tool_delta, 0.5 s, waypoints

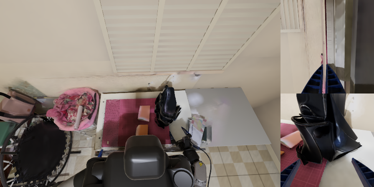R 300 996 222, -30 26 92, 95 -3 32, 102. L -314 1114 79, 21 0 98, 0 100 0, 5. Camera 1115, 1 87 49, 100 -1 0

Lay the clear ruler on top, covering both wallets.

L500485500500500500495
